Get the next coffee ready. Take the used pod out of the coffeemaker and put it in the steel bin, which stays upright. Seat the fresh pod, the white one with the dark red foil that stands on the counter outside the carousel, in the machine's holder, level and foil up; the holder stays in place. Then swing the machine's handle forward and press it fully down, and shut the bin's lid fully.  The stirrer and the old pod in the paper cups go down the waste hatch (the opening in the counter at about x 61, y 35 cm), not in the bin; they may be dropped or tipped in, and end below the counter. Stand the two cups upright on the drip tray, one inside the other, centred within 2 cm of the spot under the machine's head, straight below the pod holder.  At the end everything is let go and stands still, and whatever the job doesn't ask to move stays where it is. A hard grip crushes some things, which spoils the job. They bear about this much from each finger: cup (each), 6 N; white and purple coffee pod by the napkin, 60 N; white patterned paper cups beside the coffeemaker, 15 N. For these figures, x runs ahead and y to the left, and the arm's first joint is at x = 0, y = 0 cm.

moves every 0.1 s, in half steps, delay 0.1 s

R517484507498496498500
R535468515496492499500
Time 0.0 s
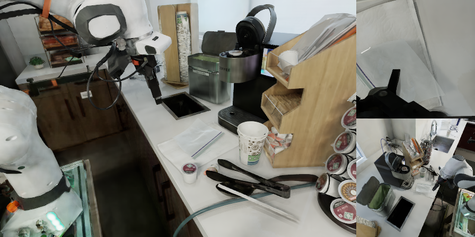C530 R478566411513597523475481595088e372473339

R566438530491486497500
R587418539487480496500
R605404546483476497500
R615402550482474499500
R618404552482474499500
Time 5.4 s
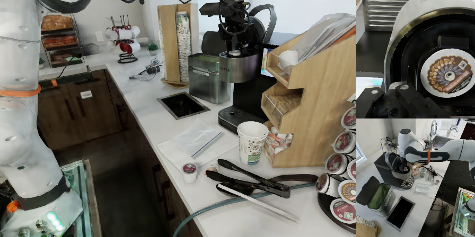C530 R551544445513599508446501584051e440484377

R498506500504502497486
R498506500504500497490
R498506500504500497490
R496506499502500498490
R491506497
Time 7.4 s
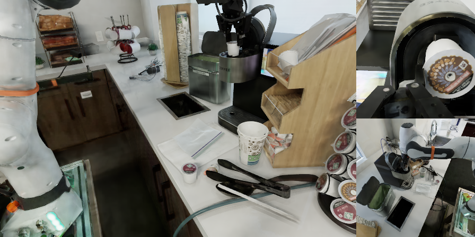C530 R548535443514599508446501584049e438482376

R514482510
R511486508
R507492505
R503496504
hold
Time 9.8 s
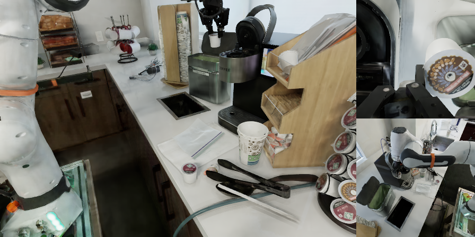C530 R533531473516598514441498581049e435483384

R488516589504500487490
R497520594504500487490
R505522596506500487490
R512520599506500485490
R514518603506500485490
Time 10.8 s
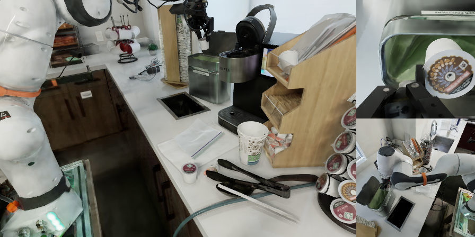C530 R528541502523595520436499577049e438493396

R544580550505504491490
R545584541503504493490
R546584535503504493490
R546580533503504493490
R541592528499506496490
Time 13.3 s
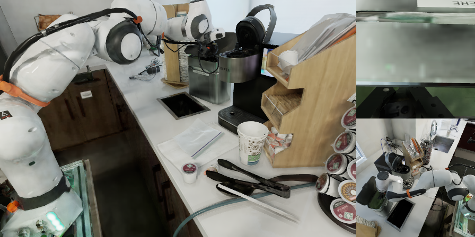C530 R542582515526594521437500578049e448518409

R505502503
hold
hold
hold
hold
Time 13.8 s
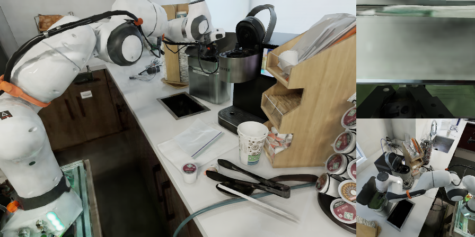C530 R543582516527594521438500578049e449519409

hold
hold
R498502498500500502514
R500500498500500502511
R500500498500500502511
R498500498
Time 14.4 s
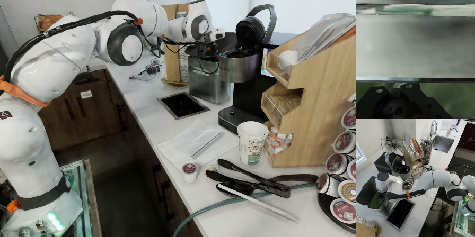C530 R543582516527594521438500578060e449519409

R497502496
R497502496
R498502498
R498502498
R498502498
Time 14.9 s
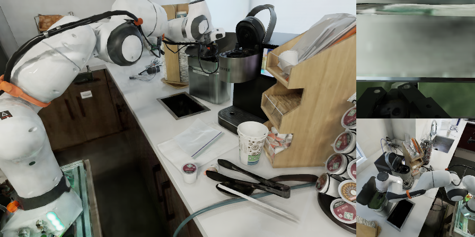C530 R543582516527594521438500579060e448518409

R498502498
hold
R491476493
R482450489
R470406478
R458370466
R444350456
R435344448
R429378434495500505500
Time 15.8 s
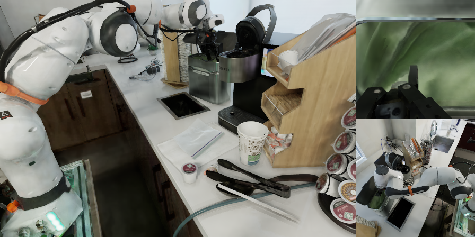C530 R540561513528593522439500579060e445509405

R427414423493500507500
R429462410491502509500
R429494400492504511500
R430512392492504511500
R430516392493506509500
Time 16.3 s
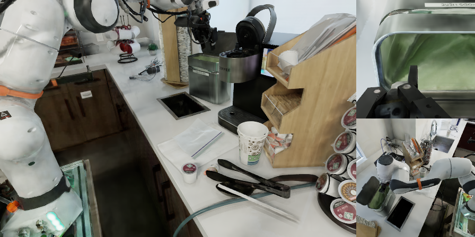C530 R530551498524596517440501580060e437492395

R430512394495506509500
R429510396497506507500
R431508396499504506500
R433510395499504506500
R435512395499504504500
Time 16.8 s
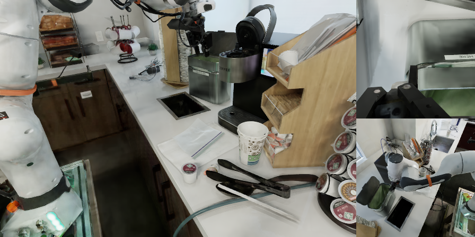C530 R522553483519597513443500582060e430482385

R439512396499504504500
R443514398
R447514399500502502500
R451516398500500502514
R453518398500498502514
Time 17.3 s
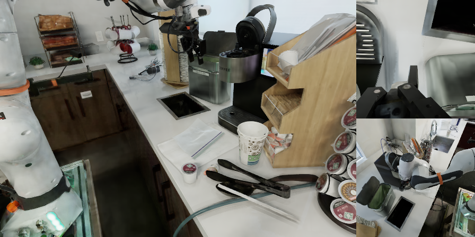C530 R514557466516598509447501585062e422474375

R458520399502498500512
R462520399502498500500
R464522400
R468522402
R470524403504496497500
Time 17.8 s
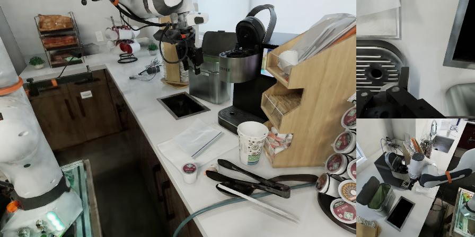C530 R509562449513599507448501586074e414470366

R473526405504494497500
R477528404503494495500
R479528406503494495500
R481528408505494495500
R481528408505494495500
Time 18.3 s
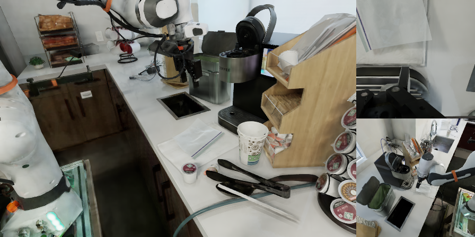C530 R506569431512599506449501586074e407468359

R484528409505494495500
R484526409505494495500
R484526411505494493500
R484526411505494493500
R484526411505494493500
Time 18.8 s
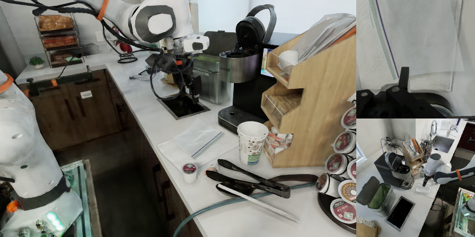C530 R504576414512599507449500586074e402467353

R486526411505494493500
R488526411503494493500
R488526411503494493500
R490526412503494493500
R490526412503494493500
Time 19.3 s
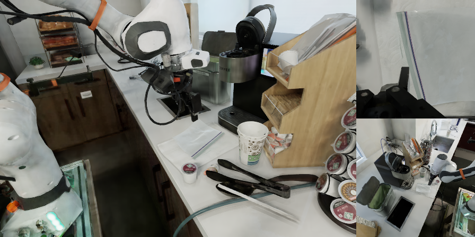C530 R502583398512599508449499586074e397467349

R492526410503494491500
R492526410501494492500
R492526410501492492500
R493526408501492492500
R494522414501492492500
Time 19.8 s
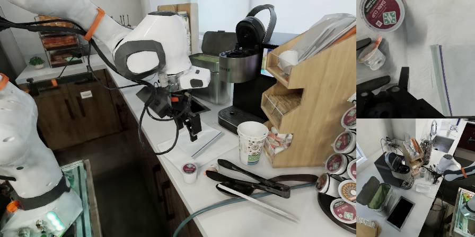C530 R500591380511599509449498586074e395468346

R498518421499492492500
R497514434498492490500
R501504455498492490500
R502502463498492490500
R503500469499492492500
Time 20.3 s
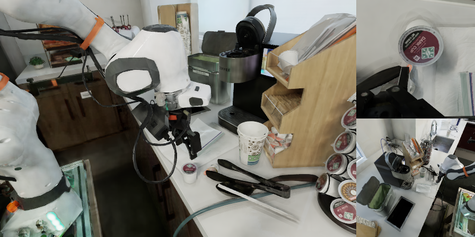C530 R499595371511599510449498586074e394468344

R503498469499494492500
R505498469499494492500
R505498471499494492500
R505498471497492492500
R506498473497492492500
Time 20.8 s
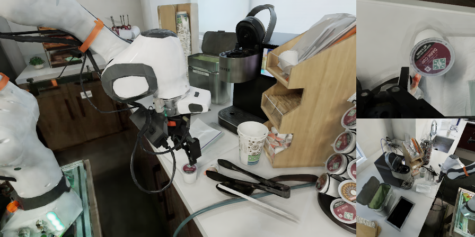C530 R498597367511599510449497586074e394468343

R506498473497494492500
R506496477499494492500
R507496483499494492500
R508494487499492492500
R509492491497492492500
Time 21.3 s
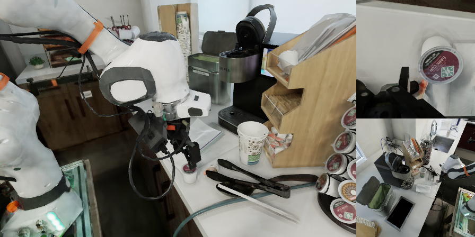C530 R498598364511599510449497586074e394468343

R509492491497494492500
R509492491497494492500
R507492493499494492500
R501494496499496494500
R500494498
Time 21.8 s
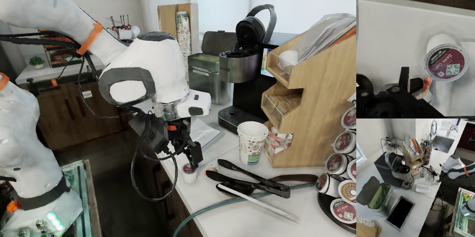C530 R499597363514599509447500585074e394468343

R498496498
hold
hold
hold
hold
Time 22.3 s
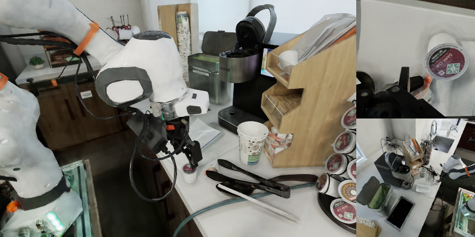C530 R499596363515598509446500584074e393468342

hold
R503518504
R508532509
R508544511
R510552515
R513552516
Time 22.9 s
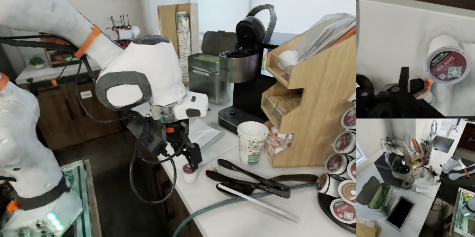C530 R499600363516598509446502584074e395468344

R513550520
R513544518
R513540516
R512532514
R512526512
